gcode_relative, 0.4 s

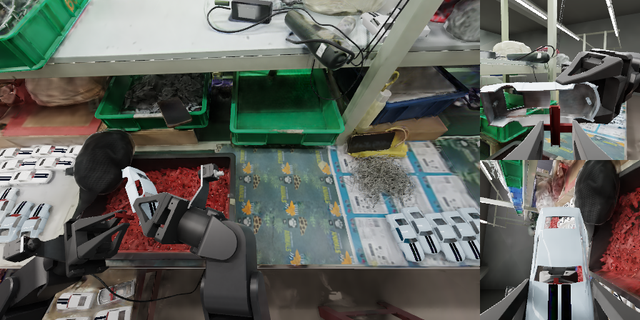R 598 -102 289, 40 90 -21, 14 -28 -95, 51. L 577 -44 274, 46 -82 34, -88 -48 2, 24. Camera 484 -276 634, 52 3 -85, 0 -100 -4

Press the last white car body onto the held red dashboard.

T1 G91 G1 X0.0 Y0.9 Z-0.7 A0.2 B0.0 C0.2 S37.9
T2 G91 G1 X-0.1 Y0.1 Z0.2 A0.0 B0.0 C0.0 S10.0
